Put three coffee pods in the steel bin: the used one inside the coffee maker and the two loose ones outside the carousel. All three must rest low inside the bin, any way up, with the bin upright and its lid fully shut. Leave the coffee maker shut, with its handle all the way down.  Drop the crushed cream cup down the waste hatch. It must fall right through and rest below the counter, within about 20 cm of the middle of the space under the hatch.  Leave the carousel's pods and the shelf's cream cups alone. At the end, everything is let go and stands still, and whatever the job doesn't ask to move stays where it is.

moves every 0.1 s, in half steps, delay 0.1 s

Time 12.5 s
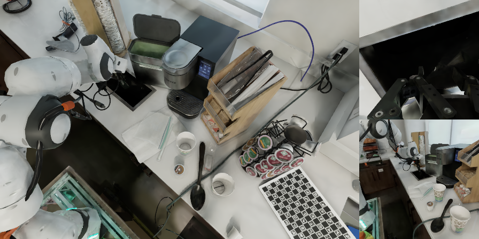C563 R419702411514598515446495584049e404586295

R582380387517482479481
R588382385520478476490
R586384386520478476481
R583382389522476475490
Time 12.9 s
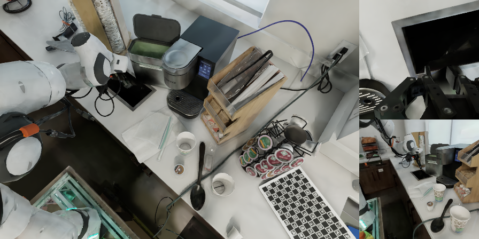C563 R430684397521595522439495579029e402573277

R580382394522476475482
R581380396522476475491
R583384406523476477486
R588388415523478477494
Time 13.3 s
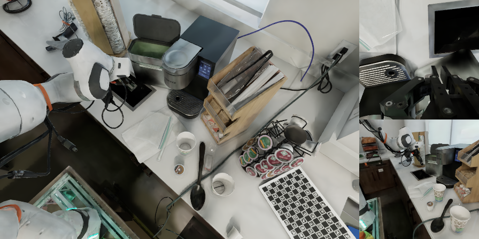C563 R443667382528590532431496572009e399565256

R592396430523478477492
R592404443521478479500
R594414459521480479500
R595418469519480480500
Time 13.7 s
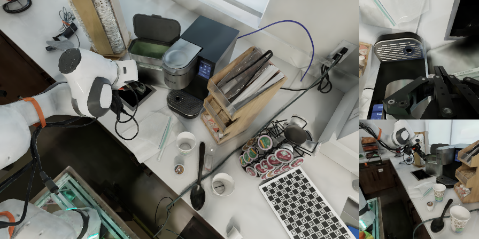C563 R457652370533584543423497564001e395563241

R590428481518482482500
R586434488516484485500
R566446498515486487499
R551454504511488488499
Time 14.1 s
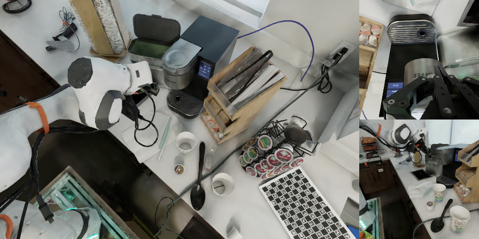C563 R471643364535579551419499558001e396563234

R530466512510492491499
R517474516508494491499
R510478520507496494499
R508482521507498494499
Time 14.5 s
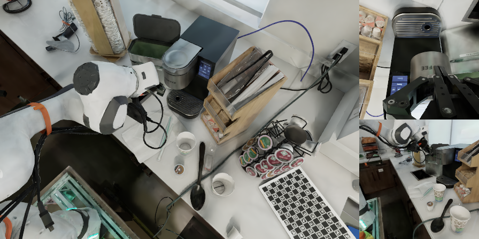C563 R475641363535577554417499556001e397564232

R509482518505498495499
R511482518505498495499
R511486516505498495499
R510490512
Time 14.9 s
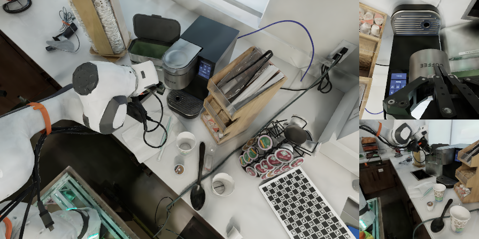C563 R475639364536575555416499555001e397564232

R509496508
R508500506
R505502505
R504502505
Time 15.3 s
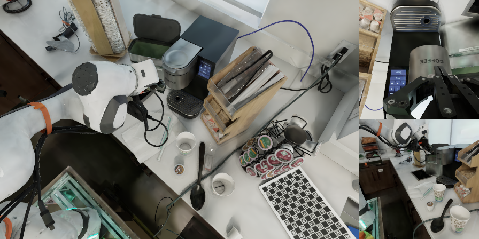C563 R476638365536574557416500555001e397564233

hold
hold
hold
hold
